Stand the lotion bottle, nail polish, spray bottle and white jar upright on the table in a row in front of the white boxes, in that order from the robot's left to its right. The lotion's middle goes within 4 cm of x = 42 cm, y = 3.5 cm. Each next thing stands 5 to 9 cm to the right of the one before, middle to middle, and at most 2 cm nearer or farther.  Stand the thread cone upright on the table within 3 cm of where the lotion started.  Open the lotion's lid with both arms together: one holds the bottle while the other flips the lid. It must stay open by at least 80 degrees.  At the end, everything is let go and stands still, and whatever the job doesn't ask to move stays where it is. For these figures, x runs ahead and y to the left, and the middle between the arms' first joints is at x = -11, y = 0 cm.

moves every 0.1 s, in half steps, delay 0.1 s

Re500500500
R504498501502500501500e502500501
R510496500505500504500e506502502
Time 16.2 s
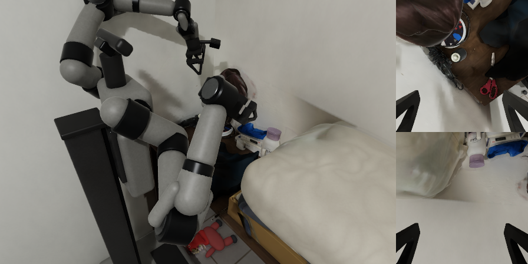C535 R539590407563561547441499581089e491610324 L506591502526595516488519403089e418525475

R516494499508502506500e508504503
R520490500511502505500e511504505
R524484500513502507500e513504507
R530482499516502509500e517504507
R534480500517504510500e519506508
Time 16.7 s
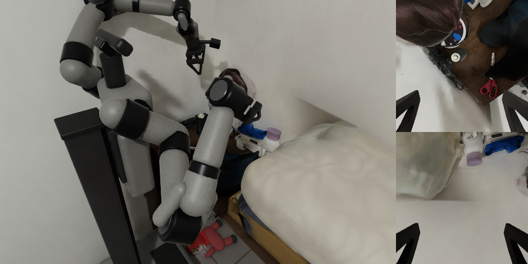C535 R542589407560561551441491580089e493610325 L506591502526595516488519403089e418525475

R538480502519504511500e522508511
R539480504519502511500e523508512
R541478505521502512500e525508513
R544478507522502514500e526508516
R545478510524500515500e529508518
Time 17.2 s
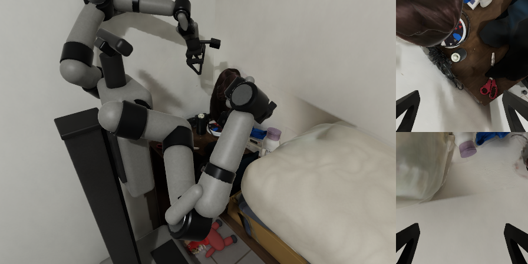C535 R551586409554560559444473578089e498612328 L506591502526595516488519403089e418525475

R547480514523500516500e530508519
R546480518523500516500e534506522
R546482525524498518500e534504525
R545482530524496518500e537502527
R545486537522494518500e539500531
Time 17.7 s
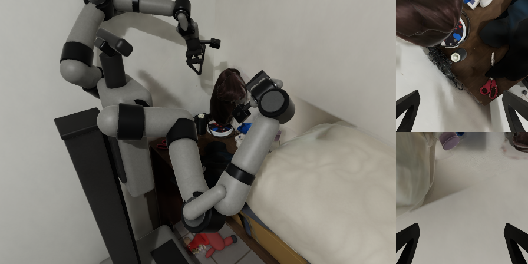C535 R561583414543555571448450570089e506614334 L506591502526595516488519403089e418525475

R540484544520494520500e541496532
R536486553519492521500e542494535
R530488561518490520500e542490538
R525492568513490519500e541488539
R520492576512488518500e541484542
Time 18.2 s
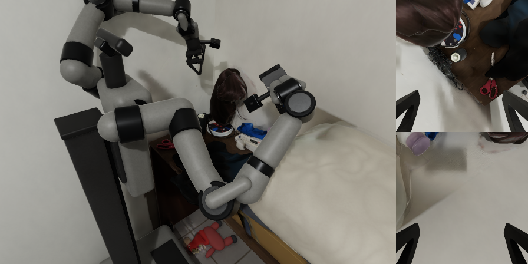C535 R569583428527551582455432557089e516612342 L506591502526595516488519403089e418525475

R511492584510486517500e540480544
R500496589507486517500e539478545
R489498593503486517500e536474546
R482504598499484514500e534470549
R472506601496482512500e533466551
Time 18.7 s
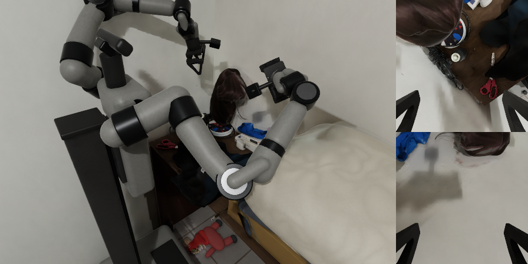C535 R569585450507550586460422548089e525608353 L506591502526595516488519403089e418525475

R462510601495482511500e528462550
R453516597491484509500e525458548
R446524592486484505500e521458547
R440530587484482501500e519454548
R434536581483482500500e515452548
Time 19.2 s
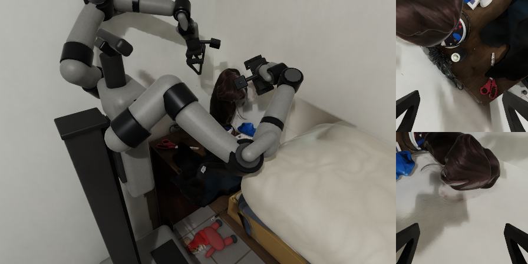C535 R556592474488558580459423549089e532598365 L506591502526595516488519403089e418525475

R433542570481484496500e510450544
R435550559479486495500e507450542
R438556549479486492500e504450540
R442562537477488488500e500450537
R448566524476490485500e497450535
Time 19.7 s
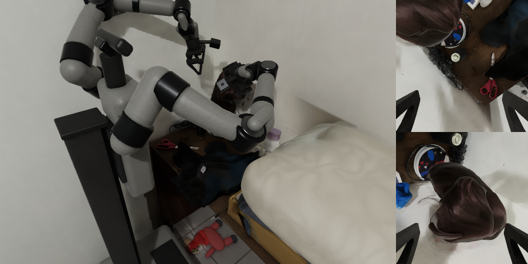C535 R539605489479571567450433555089e534588375 L506591502526595516488519403089e418525475

R455566515474490484500e495452534
R468570504476490482500e492452531
R475570494477492481500e492454529
R483568486477492481500e490456525
R494564481478494479500e488458523
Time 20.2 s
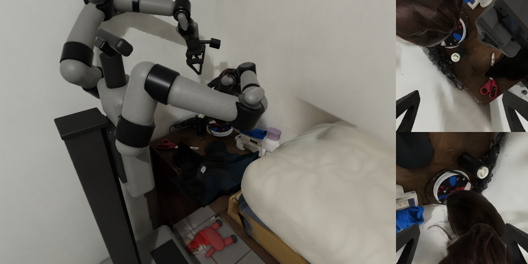C535 R526626490484588545435456563089e532576383 L506591502526595516488519403089e418525475

R503560475479494478500e488460521
R508554471481494479500e487462518
R518548468482496480500e486464517
R523542468482498480500e487468515
R526536467485498479500e487472511
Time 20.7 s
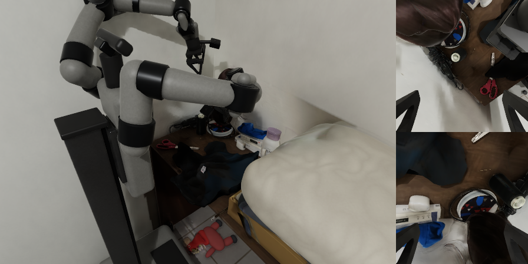C535 R526641483497596527426480564089e529567387 L506591502526595516488519403089e418525475

R525532469487498481500e489474509
R525526471489498485500e489478509
R525518476491498489500e491482509
R524512480493498490500e494486505
R519510484494500491500e495490504
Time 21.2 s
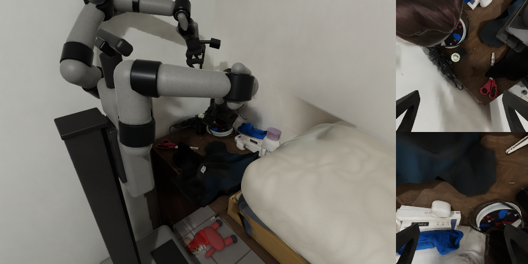C535 R530648475509598517423496564089e527562389 L506591502526595516488519403089e418525475

R513508489497500493500e496494502
R508504496e499496502
R506502499
R506502499
R506502499
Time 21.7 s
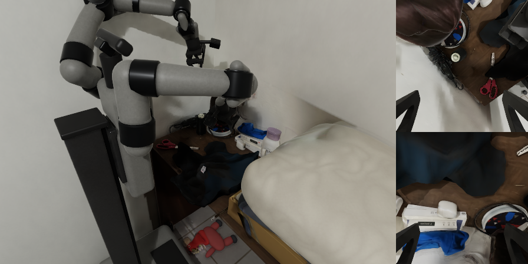C535 R532649474512598515423499564089e526560390 L506591502526595516488519403089e418525475

R506502499
hold
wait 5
R505506506500502497480
R512512514501506496480
R526528526504512491490
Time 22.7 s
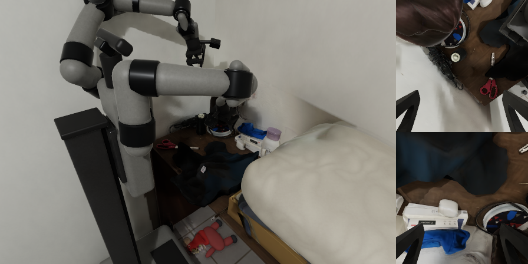C535 R533649475513598516424500565073e526561391 L506591502526595516488519403089e418525475

R537542531505516486500
R543554529508518486500
R542556528508518489500
R536548521509516491500
R532548518509512494500
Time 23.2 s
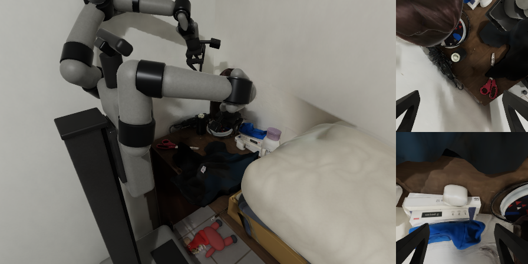C535 R544659483527594520434503575068e528568396 L506591502526595516488519403089e418525475

R528548513507510497500
R526546509506510499500
R513530509506506499500
R506524509
R507524507
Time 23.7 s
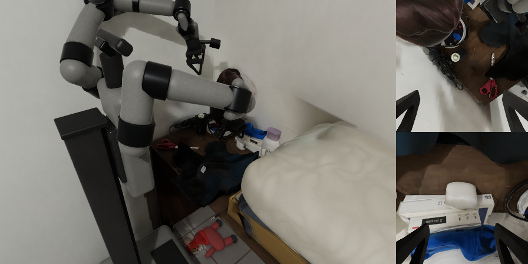C535 R551668486533592523440501580068e528576398 L506591502526595516488519403089e418525475

R508524506502502501500
R503520507
R501516506
R503512507502502501500
R501512506
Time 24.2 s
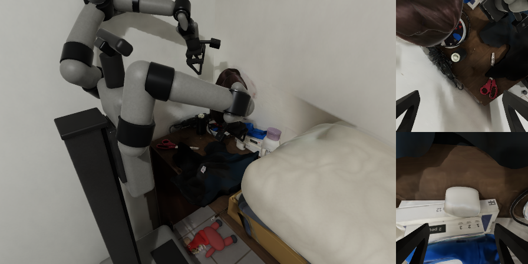C535 R553673486533591523440501580068e528579400 L506591502526595516488519403089e418525475

R503510507
R503510507
R501506506
R496504505
R495500504
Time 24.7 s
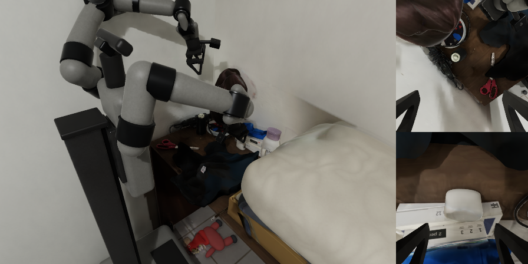C535 R554675487533591523441501581068e528581401 L506591502526595516488519403089e418525475

R498500503
hold
hold
hold
hold
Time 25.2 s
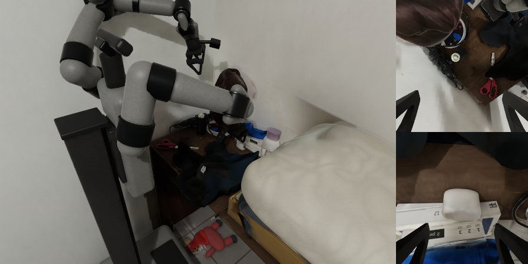C535 R554675487533591524441500581068e528581402 L506591502526595516488519403089e418525475

hold
R503506502
R509514504
R514534508
R515548513
R509550511
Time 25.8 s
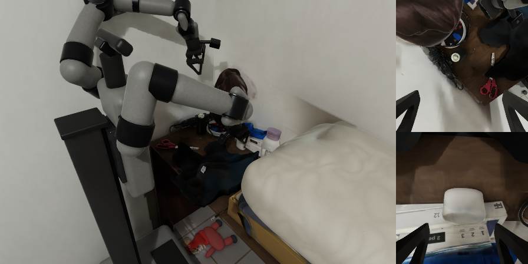C535 R558679489534591524442500581068e527584404 L506591502526595516488519403089e418525475

R503542512
R500526510
R498514506
R495506504500500500494
R499502502500500500494
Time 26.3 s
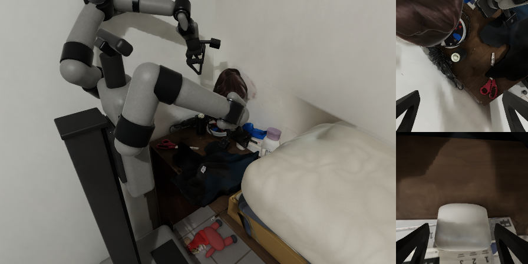C535 R559686490533591524441500581068e526590408 L506591502526595516488519403089e418525475

R500500500500500500488
R500500500500500500488
R499500502500500500488
R499500502500500500488
R499500502500500500494
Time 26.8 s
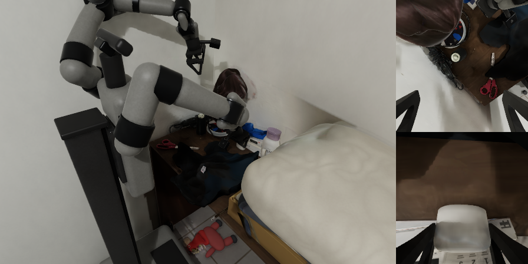C535 R559687491533591524441500581054e526590408 L506591502526595516488519403089e418525475

R500500500500500500494
R500494500500500500494
R500488500500500500504
R501474498
R500460500
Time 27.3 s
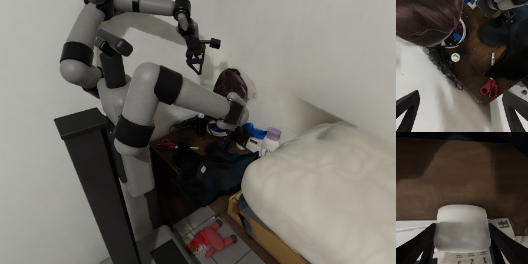C535 R559686491533591525441499581053e526590408 L506591502526595516488519403089e418525475

R504464498
R504474495
R501488496
R500494497
R498498496
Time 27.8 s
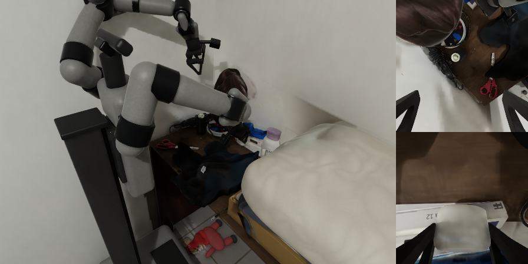C535 R559680491533591525441499581053e526586407 L506591502526595516488519403089e418525475

R500498497
R500498497
R500498497
hold
hold
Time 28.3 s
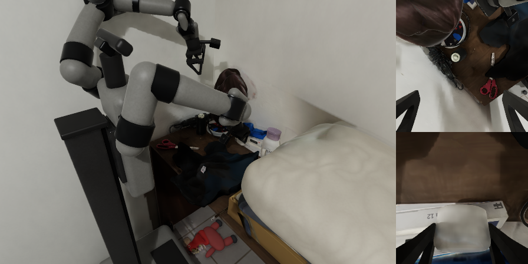C535 R559680491533591525441499581053e527586406 L506591502526595516488519403089e418525475

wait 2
R499500494499504502500
R500498490497508500500
R501496478497518500500
R503492472496526499500
R502494460493534500500
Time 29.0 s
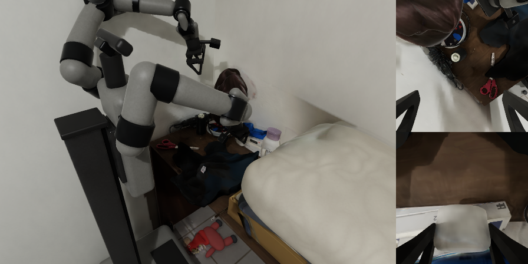C535 R558679489534592520449500586053e527585405 L506591502526595516488519403089e418525475

R502494452493538500500
R502494452494538501500
R507492453494538501500
R511492464497540498500
R513492472500540497500
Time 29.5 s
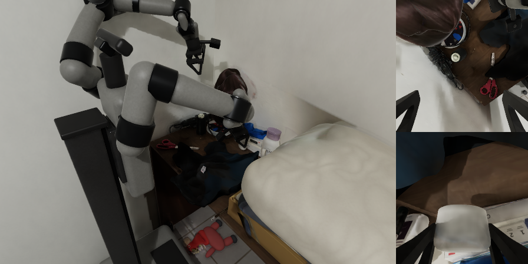C535 R559677478537593503479505598053e529584399 L506591502526595516488519403089e418525475

R516494484504538498500
R520496490507538497500
R523496492507540497500
R520494497508540496500
R518494496507540497500
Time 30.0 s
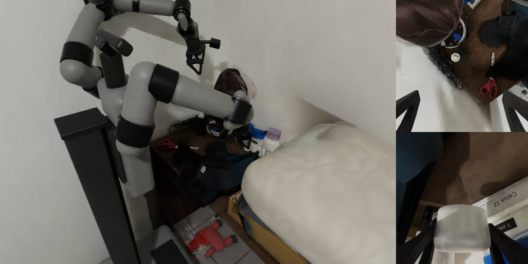C535 R564674474539592493514502599053e529584398 L506591502526595516488519403089e418525475

R514498495506538499500
R514504488504540498500
R510508483501540498500
R502512480499540502500
R502512480499540502500
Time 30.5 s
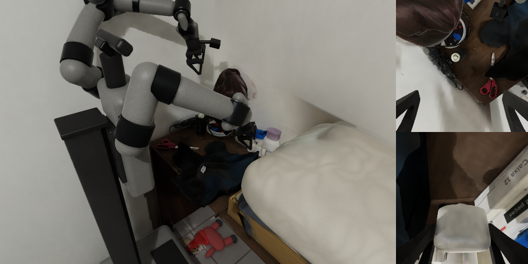C535 R568674470537591482546499589053e528587401 L506591502526595516488519403089e418525475

R501518481499536502500
R500528483499532502500
R498536489499522502500
R496536495500512500500
R498532499500508500500
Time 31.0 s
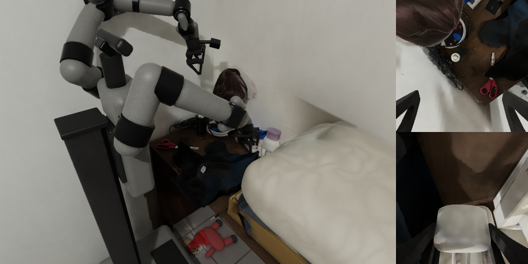C535 R568679466530591472567500574053e527592405 L506591502526595516488519403089e418525475

R502520501
R504514501
R505514504
R505516504
R505514504
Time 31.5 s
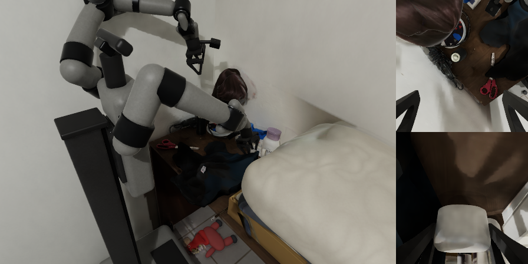C535 R568684465528591471570502572053e526595407 L506591502526595516488519403089e418525475

R504514505
R506510505
R505510504
R505506504
R504502505
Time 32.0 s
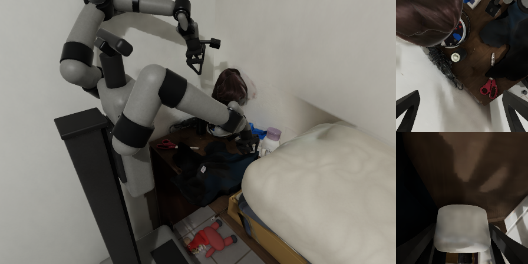C535 R568686465528591470570502571053e525597408 L506591502526595516488519403089e418525475

R504502505
R504502505
R505502504
R505502504
hold
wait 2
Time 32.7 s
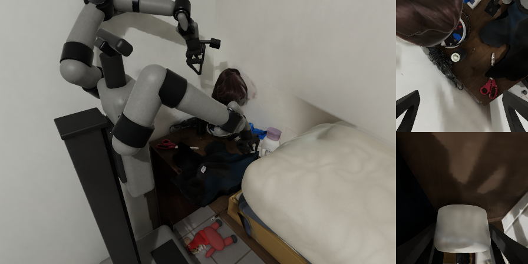C535 R568686465529591471570501572053e525597408 L506591502526595516488519403089e418525475

hold
hold
R500500500500500500514
R500500500500500500512
R500500500500500500508
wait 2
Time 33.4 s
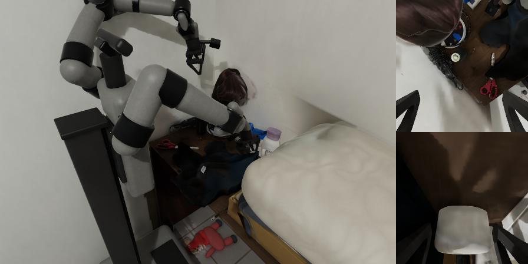C535 R568687465529591471570501572064e525597408 L506591502526595516488519403089e418525475

hold
R499490502
R496484505
R489462512500496497515
R486442519498494496515
R483420527496486492509
R482410532492480487500
R481404533490474483500
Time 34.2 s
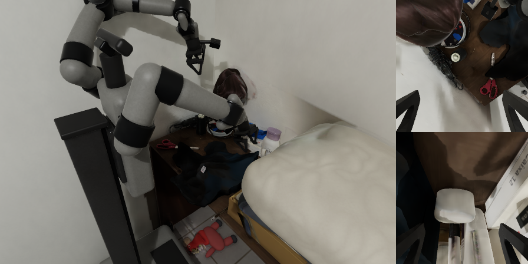C535 R566674471536590473563498577078e526590408 L506591502526595516488519403089e418525475

R487402532492472480500
R493416517494468478500
R498432496494468478500e497428480
R511454461496470478500e503434458
R511466447501470478500
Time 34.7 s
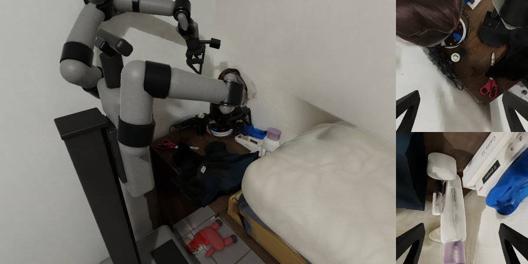C535 R562655476557580481539493592078e525575407 L506591502526595516488519403089e418525475

R516470440501470478500
R519474435499472477500
R518472437502470477500
R514472439504470478500
R516472440501472478500
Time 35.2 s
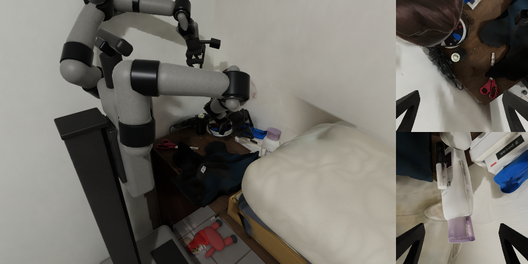C535 R564649463573568501509488599078e525563392 L506591502526595516488519403089e418525475

R518472444501472478500
R516474460500468480500
R515478469496468482500
R516480484491468486500
R516484494489466487500
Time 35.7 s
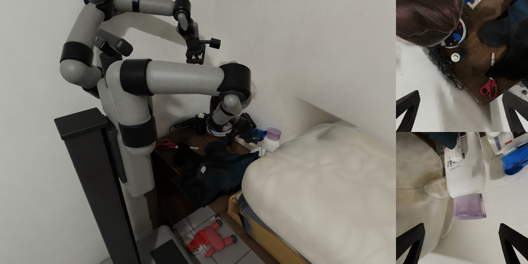C535 R568644454581555523479490597078e523556380 L506591502526595516488519403089e418525475

R524490500491470489500e497496470
R536498498491476489500e501508474
R523504495495490496500
R514508501498496499500
R514508508
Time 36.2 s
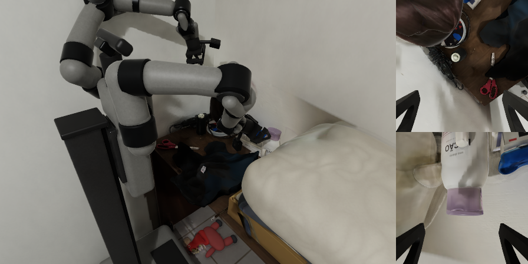C535 R573642454579550536459499591078e522555375 L506591502526595516488519403089e418525475

R516512504498498499500
R511508505e507516493
R508506506498496499500e507516490
R511508498
R515512493
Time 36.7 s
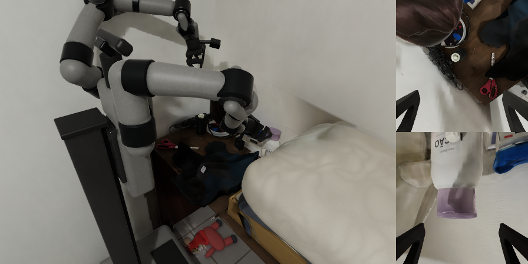C535 R576643457578550539456500590078e523558376 L506591502526595516488519403089e418525475

R513510499
R509506501
R502504501
R498504499
hold
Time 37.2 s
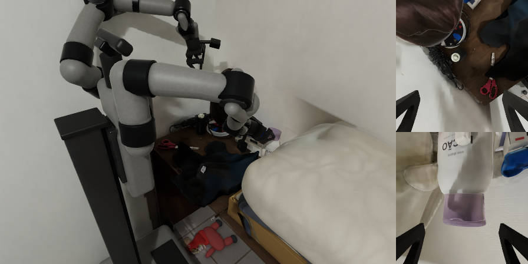C535 R578645456578550537457501590078e524559376 L506591502526595516488519403089e418525475

hold
R503504502
R508508506
R513512509
R511514508
R510512507
